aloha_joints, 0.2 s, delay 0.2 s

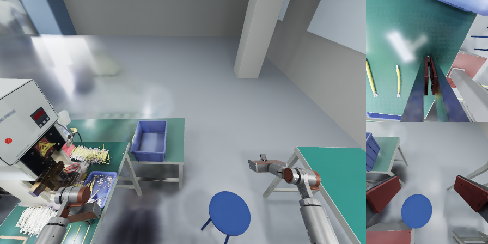R joints 109 -76 -86 -78 16 53 -8, 605 -441 167, 71 -3 -70, 0 -100 3, 84. L joints -85 -93 88 -94 3 89 -8, 342 484 15, -1 1 -100, 18 -98 -1, 3. Torso joints 308. Base. Camera 59 2 955, 75 -1 -66, 0 -100 0
[-1.481, -1.617, 1.541, -1.638, 0.050, 1.555, -0.144, 0.04, 1.907, -1.321, -1.504, -1.358, 0.285, 0.927, -0.146, 1.00, 0.308, 0.000, 0.000, 0.000]

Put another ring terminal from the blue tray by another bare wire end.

[-1.481, -1.614, 1.538, -1.638, 0.040, 1.555, -0.135, 0.21, 1.907, -1.321, -1.504, -1.358, 0.285, 0.927, -0.146, 1.00, 0.308, 0.000, 0.000, 0.000]
